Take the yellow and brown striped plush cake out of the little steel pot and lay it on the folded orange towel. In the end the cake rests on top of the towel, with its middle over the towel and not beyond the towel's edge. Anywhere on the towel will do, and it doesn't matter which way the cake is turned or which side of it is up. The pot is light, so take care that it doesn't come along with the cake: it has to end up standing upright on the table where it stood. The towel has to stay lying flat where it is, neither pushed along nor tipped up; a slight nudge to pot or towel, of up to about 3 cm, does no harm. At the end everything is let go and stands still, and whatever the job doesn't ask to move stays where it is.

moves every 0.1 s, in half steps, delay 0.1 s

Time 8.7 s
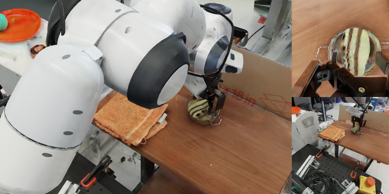C547 R545719434499600498448501585070e491590350

R499504494504494499460
R497502494504494499460
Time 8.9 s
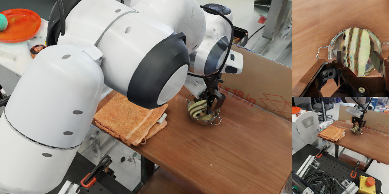C547 R545719433499600499448501585058e491590350

R497502496504494499460
R497502496504494499460
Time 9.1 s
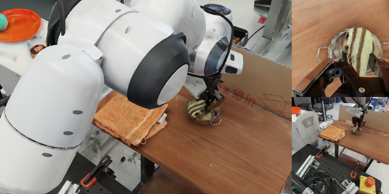C547 R545719433499600499447501585041e491590350

R497500496504496499460
R497500494504498499460
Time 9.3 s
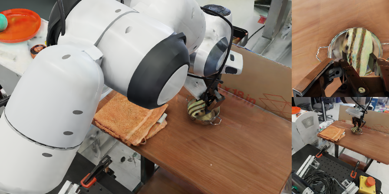C547 R545719433499600499447501584041e491590350

R497498494
R497496494
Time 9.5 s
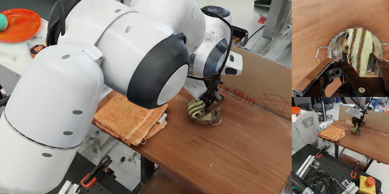C547 R545720434500600500446500584041e491590350

R497496494
R497496496
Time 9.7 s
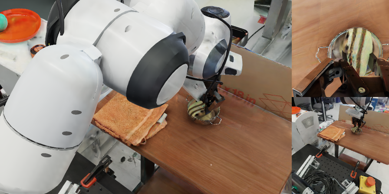C547 R545720433500600501445500584041e491589349

R497488496
R496480499
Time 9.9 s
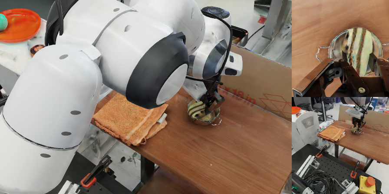C547 R545719433500600501445500584041e490589349

R493454497
R491432495
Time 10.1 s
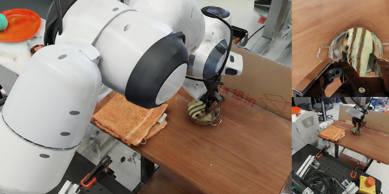C547 R545719432501600501445500584041e490588349

R480410499
R467398499
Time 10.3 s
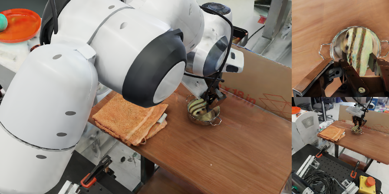C547 R545715432501600501445500584041e489586347

R458414502
R454438503
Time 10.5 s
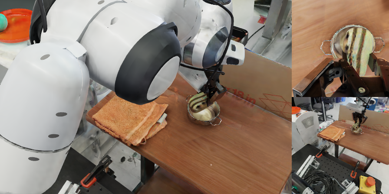C547 R544708433502600502446500584041e486583346

R464468501
R474488500
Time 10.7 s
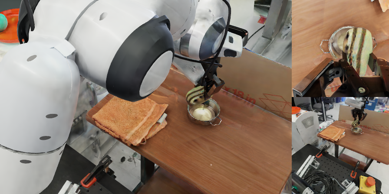C547 R542703433502600502445499583041e484580344

R484496500
R488498502
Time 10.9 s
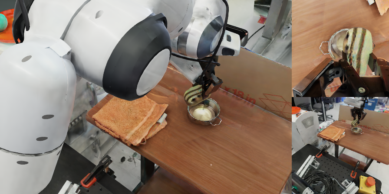C547 R541702432502600502445500583041e483579343

R491496505
R491494505
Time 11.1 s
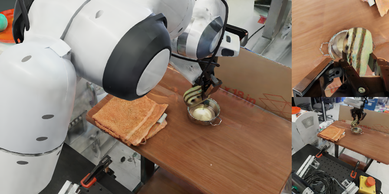C547 R540702432501600501445500583041e483579343

R493494507
R495494507
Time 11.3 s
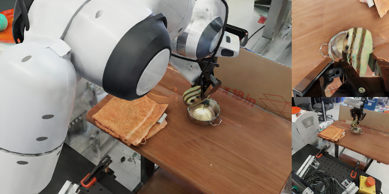C547 R540703432500600501445499584041e483579343

R499494506
R503496506
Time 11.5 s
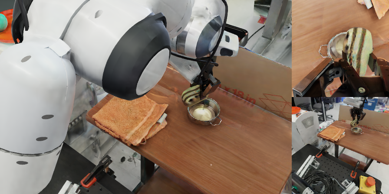C547 R539702432500600501445499584041e483579343

R503498504
hold
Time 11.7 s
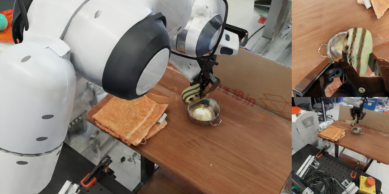C547 R539701433500600501445499584041e483579343

R500504502
R500504502
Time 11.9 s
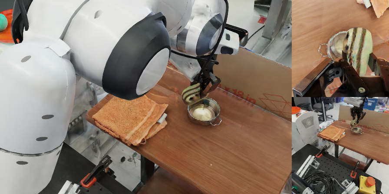C547 R539701433500600501445499584041e483579343

R500504502
R500504502
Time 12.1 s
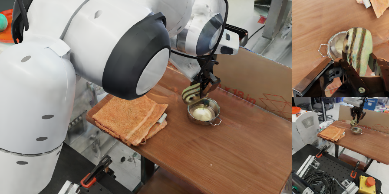C547 R539701433500600501446499584041e483579343

R500504502
R502504502
R502504502
R502504502
hold
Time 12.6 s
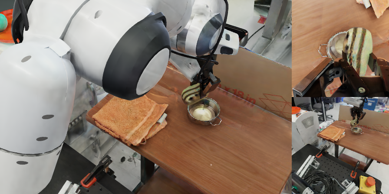C547 R539701433500600501446499584041e483579343

hold
hold
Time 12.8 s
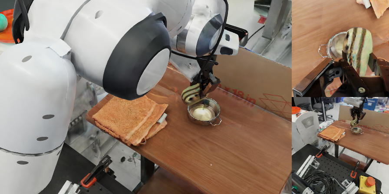C547 R539702433499600501446499584041e483579343

hold
hold
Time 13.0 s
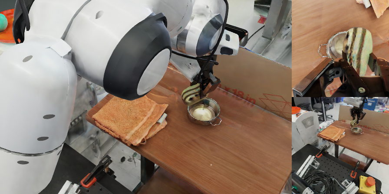C547 R539702433499600501446499584041e483579344

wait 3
R486496498
R469494499
R427486499
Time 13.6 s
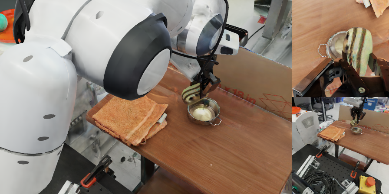C547 R539702433499600501446499584041e483579344

R390478496
R349472491
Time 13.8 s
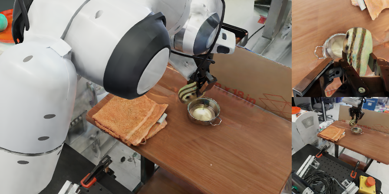C547 R537702434499600501446498584041e483579344

R322464485
R311474480
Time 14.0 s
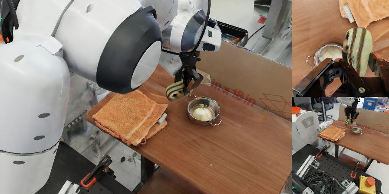C547 R524701436498600500445499584041e479577343

R310488474
R342528471
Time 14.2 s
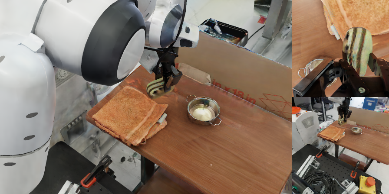C547 R514700437498600500445499584041e475574343

R376564470
R431576470
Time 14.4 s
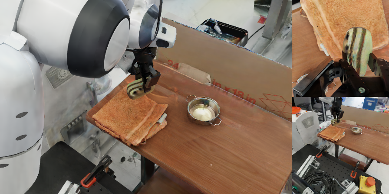C547 R497701437498600500445499584041e469571342

R470576474
R497558482
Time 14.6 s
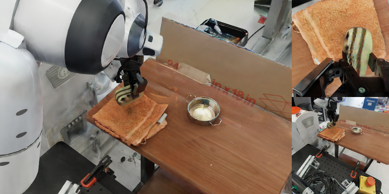C547 R490706436498600500445499584041e468572343

R508544489
R509526493501500496528
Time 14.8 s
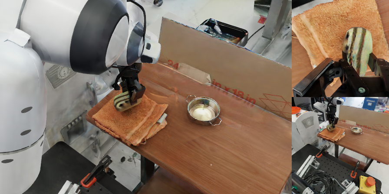C547 R489711435498600500446499584041e469573345

R505512495501498496528
R503504495501498496528
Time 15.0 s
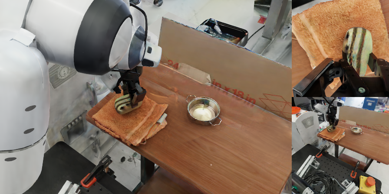C547 R490713434497600499446499584044e470574345

R504502497503498495520
R506502497503498495511
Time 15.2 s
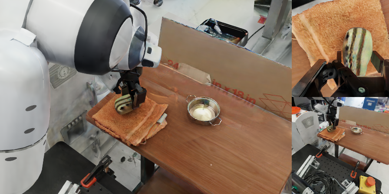C547 R490713434497600499446499584062e470574346

R506502497
R503502493
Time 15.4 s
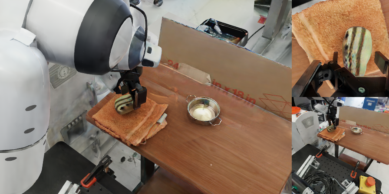C547 R490713435498600500446499584069e470574346

R501502492
R499500492
